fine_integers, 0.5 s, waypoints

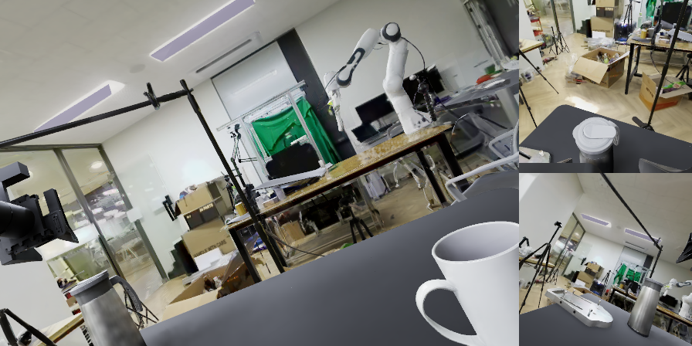R 557 301 331, 85 46 -27, 47 -88 0, 74. Camera 104 -339 283, 94 35 0, 31 -84 -45
55723,30101,33069,-22257,-5585,-16798,7400

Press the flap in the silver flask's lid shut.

55945,30171,32264,-22451,-5614,-16570,7400
